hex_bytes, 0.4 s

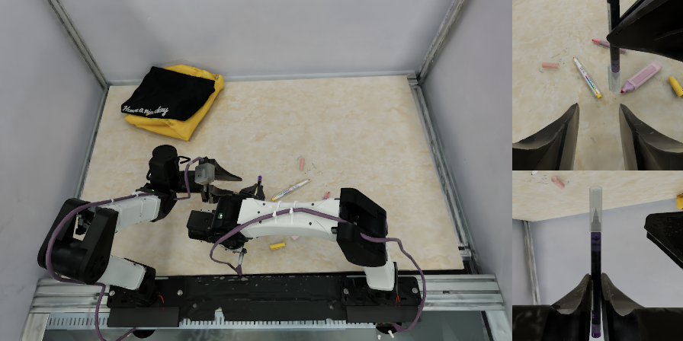R -31 785 378, 19 70 69, -93 -8 35, 8. L -87 820 410, 99 10 3, 2 14 -99, 36. Camera 962, -4 87 49, 100 4 0

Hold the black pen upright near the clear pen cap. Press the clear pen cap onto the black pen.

8038348367EC8237C6FFF77A8B05E2A077206F8973
